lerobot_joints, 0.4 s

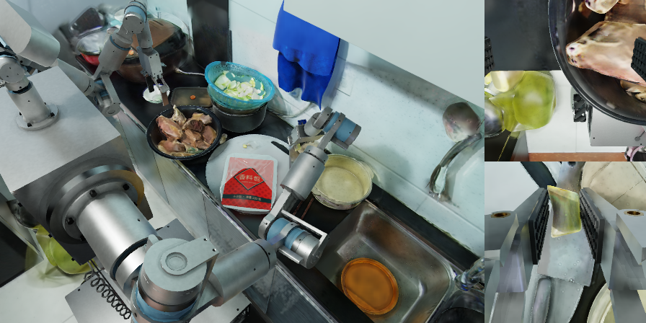R joints 157 -88 -106 -48 36 87 -43, 665 -101 110, 34 40 -85, 83 -55 7, 23. L joints -124 -80 110 -117 -31 142 -37, 413 403 145, 0 1 -100, -2 -100 -1, 92. Camera -21 -562 979, 43 47 -77, 74 -67 1
{"right_j1.pos": 157.0, "right_j2.pos": -88.2, "right_j3.pos": -105.8, "right_j4.pos": -47.5, "right_j5.pos": 35.7, "right_j6.pos": 87.1, "right_j7.pos": -42.7, "right_grip.pos": 25, "left_j1.pos": -123.8, "left_j2.pos": -79.6, "left_j3.pos": 110.4, "left_j4.pos": -116.5, "left_j5.pos": -31.3, "left_j6.pos": 141.8, "left_j7.pos": -36.6, "left_grip.pos": 99}

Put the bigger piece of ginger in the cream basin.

{"right_j1.pos": 153.4, "right_j2.pos": -77.1, "right_j3.pos": -99.0, "right_j4.pos": -51.9, "right_j5.pos": 33.6, "right_j6.pos": 86.6, "right_j7.pos": -47.8, "right_grip.pos": 20, "left_j1.pos": -123.8, "left_j2.pos": -79.6, "left_j3.pos": 110.4, "left_j4.pos": -116.5, "left_j5.pos": -31.3, "left_j6.pos": 141.8, "left_j7.pos": -36.6, "left_grip.pos": 99}
